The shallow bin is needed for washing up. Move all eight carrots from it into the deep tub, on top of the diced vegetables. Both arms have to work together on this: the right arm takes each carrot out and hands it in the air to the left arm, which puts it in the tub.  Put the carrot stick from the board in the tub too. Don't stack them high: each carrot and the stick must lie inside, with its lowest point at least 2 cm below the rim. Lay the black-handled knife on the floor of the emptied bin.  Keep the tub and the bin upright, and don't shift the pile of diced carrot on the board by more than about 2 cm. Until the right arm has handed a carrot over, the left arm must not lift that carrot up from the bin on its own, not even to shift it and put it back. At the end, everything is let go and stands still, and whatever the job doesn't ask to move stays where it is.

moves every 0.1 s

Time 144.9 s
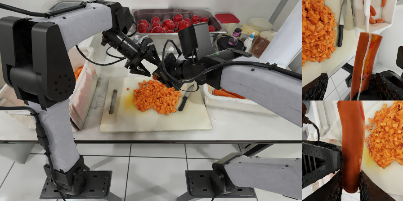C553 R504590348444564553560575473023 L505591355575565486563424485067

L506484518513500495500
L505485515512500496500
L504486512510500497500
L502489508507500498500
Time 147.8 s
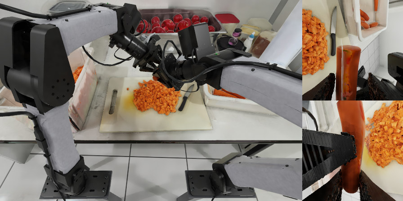C553 R504591348444564553560575473023 L512591357577563491560423477038

L498504504502499501460
L500500502501500499472
L500500502501500499474
L501500502501500499474
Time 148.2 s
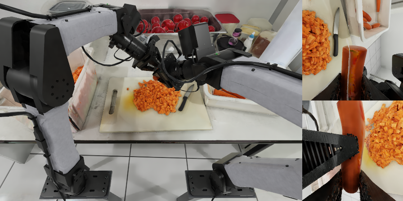C553 R504591348444564553560575473023 L512591357577564492561424477026

L501500501501500499474
R499499500500500500524
R499499500500500500524
R499499500500500500520
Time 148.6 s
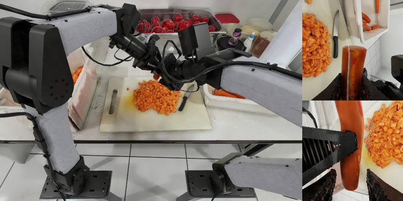C553 R504591348445564553561575473045 L512591358577563494560424476026

hold
L500501498
L500501498
L500501498
R508492497 L491500498499499503490
R516483494 L482500498499499506490
R528482494501497498500 L470499498500498511490
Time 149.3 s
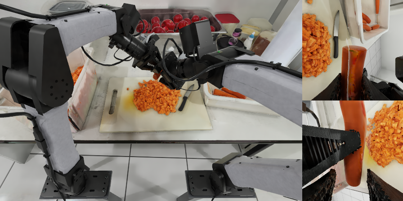C553 R505588348444563553560575473046 L511591358577564494561424477026

R538485495501493495500 L458498499501497516490
R541501499501488491500 L451495499503496519490
R537516498499483487500 L449493497504497520490
R533528495497479485500 L448492496505497520490
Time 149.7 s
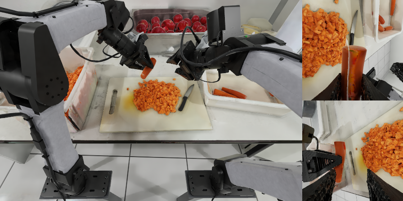C553 R519583352446564555566572481046 L499592359567574498572434480026

R532534496496477485500 L447491497505497521490
R532533496497477486489 L447492497504498521490
R532530496498476486489 L447493497504498521490
R531528495498476487494 L446494496503498522490
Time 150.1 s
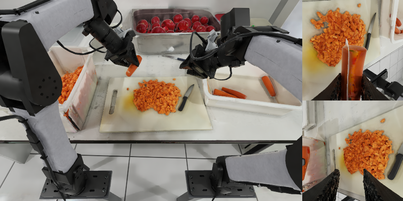C553 R531590356448571547579561494036 L485590360554584504583447482026

R531527495498476487500 L445494494503498522490
R531528494497477488500 L445492495503498522490
R531528494497477488500 L444492495503498522490
R531527493496477489500 L444491495503498522490
